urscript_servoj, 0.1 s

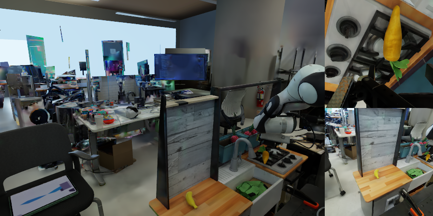R joints -23 70 -19 -72 23 164 13, 634 -513 126, 24 -34 -91, 85 52 3, 75. Camera 115 603 636, 81 -53 -25, -54 -84 0
servoj([-0.4004, 1.2203, -0.3302, -1.2644, 0.3969, 2.8559, 0.2253])
rq_move(31)

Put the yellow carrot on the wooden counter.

servoj([-0.4131, 1.3053, -0.3431, -1.1554, 0.3943, 2.8287, 0.2622])
rq_move(61)
